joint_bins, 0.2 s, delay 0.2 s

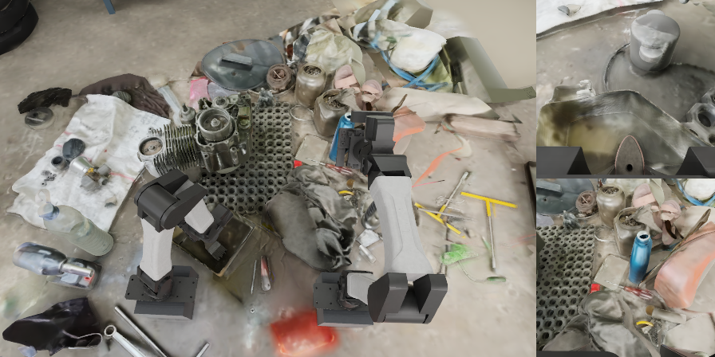R joints 1 72 71 -41 0 1, 335 -264 359, 74 1 -67, 1 -100 0, 73. L joints -34 116 27 2 -51 -85, 229 240 28, 47 63 -63, 79 -61 -2, 27. Camera -146 -41 1073, 49 2 -87, 4 -100 1

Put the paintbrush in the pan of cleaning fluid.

128 128 128 128 128 128 251 128 127 128 127 128 128 179
